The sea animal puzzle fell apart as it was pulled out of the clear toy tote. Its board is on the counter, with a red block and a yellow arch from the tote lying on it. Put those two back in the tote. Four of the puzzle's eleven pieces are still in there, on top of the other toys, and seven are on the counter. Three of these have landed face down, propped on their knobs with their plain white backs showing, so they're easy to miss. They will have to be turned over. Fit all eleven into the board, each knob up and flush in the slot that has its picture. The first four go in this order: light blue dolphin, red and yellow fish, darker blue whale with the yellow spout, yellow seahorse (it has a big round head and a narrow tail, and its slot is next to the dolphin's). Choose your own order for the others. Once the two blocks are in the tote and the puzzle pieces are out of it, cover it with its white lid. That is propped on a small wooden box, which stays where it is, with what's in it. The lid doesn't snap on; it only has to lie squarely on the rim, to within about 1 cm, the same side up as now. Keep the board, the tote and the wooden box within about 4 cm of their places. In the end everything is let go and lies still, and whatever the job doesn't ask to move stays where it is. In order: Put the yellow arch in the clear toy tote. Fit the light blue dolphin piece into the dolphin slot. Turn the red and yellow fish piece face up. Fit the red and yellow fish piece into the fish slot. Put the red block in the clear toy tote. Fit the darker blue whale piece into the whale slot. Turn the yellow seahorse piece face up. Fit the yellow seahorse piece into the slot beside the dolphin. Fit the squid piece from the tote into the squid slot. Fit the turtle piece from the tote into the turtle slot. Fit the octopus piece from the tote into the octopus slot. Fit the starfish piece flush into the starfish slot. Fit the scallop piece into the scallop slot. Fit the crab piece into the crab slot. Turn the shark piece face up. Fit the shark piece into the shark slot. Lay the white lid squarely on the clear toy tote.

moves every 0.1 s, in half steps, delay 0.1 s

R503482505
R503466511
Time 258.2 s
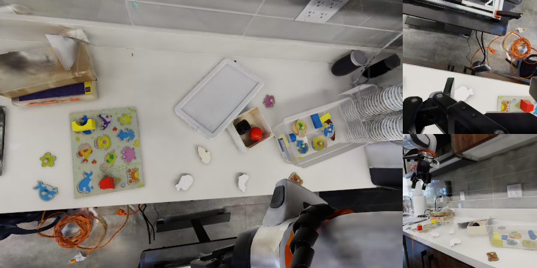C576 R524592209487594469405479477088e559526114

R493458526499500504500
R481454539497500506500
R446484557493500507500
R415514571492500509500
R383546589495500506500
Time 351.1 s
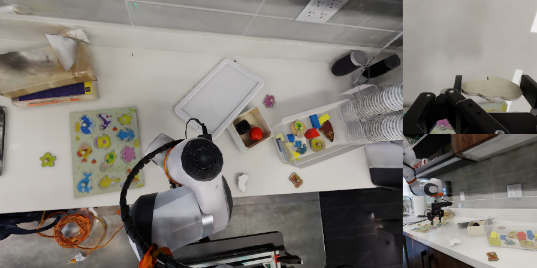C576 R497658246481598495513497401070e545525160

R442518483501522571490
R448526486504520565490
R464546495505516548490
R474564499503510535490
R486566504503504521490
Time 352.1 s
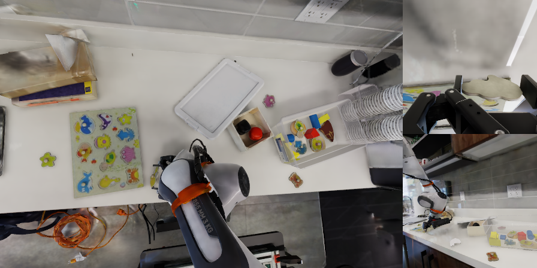C576 R484669239437577500498498400070e540529168

R501506520
R502506518
R502508515
R501506511
R500504506500500500518
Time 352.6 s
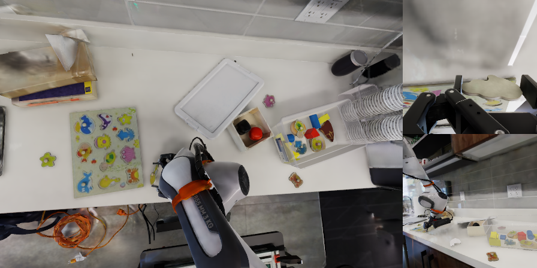C576 R484669241436577501498500400070e540529168

R500502503500500500518
R500500500500500500518
R500498497500500500511
R500496497
R500498497
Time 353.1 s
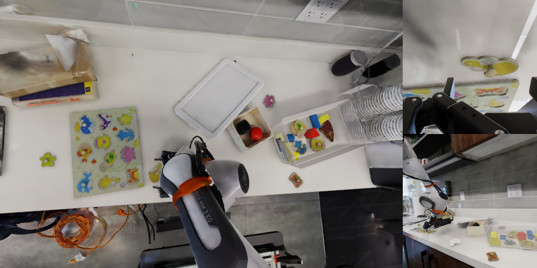C576 R484670242436577501498500400088e539530170

R500498497
R500498497
R498498496
R498498496
R500498497
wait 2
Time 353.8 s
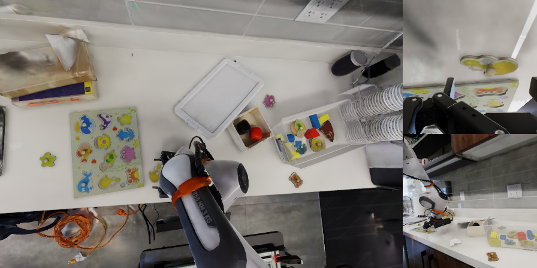C576 R484670242436577501498500400088e539529169

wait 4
R507482498
R513466498
R517454496499500489492
R519448493499500477492
R518452492498500455477
R514456494501502436484
R508468494502502432470
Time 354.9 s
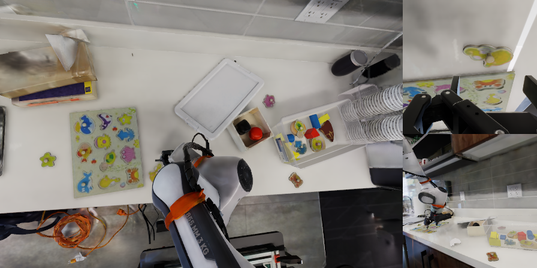C576 R487663243446584499500498400071e543527164

R501476499505504443481
R501482501505504440483
R506488505505504443481
R506490511504504445490
R498490511503504457487
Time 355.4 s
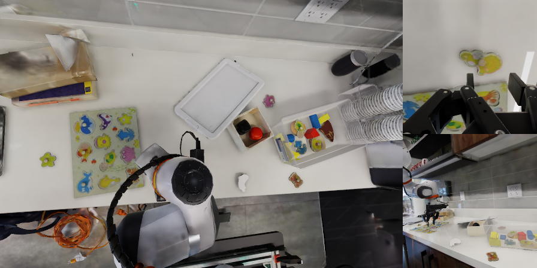C576 R488659241483598499500499400040e544525158

R495492514501504466500
R495498514500502479500
R495502514499502486500
R495506514500502492500
R495506512500502494500
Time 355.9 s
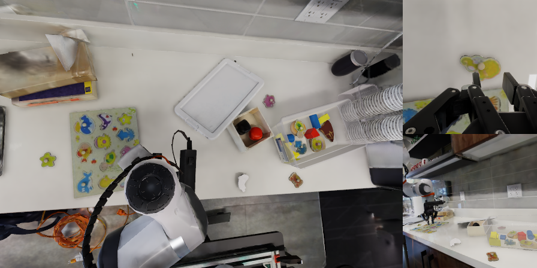C576 R488657241498600500499500400032e543525158

R495506512
R495504512
R495504512
R496504507
R499502504
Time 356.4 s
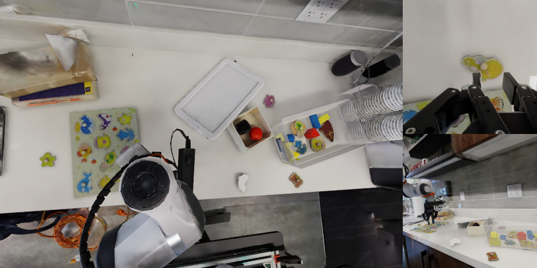C576 R488657242499600500498500400032e542526159

hold
hold
hold
hold
hold
